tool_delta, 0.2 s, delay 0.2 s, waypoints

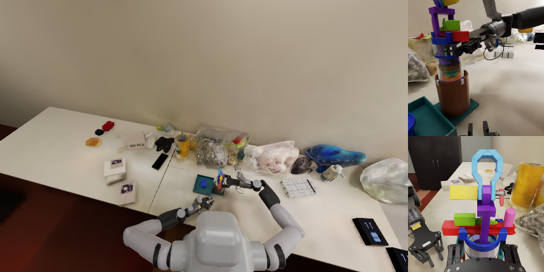R 151 1096 504, -95 21 23, 24 0 97, 62. L 85 1217 399, 84 25 48, 50 0 -87, 18. Camera 1269, 2 76 65, 100 -2 0

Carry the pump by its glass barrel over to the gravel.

R496499499500499500490 L501500501500500500499
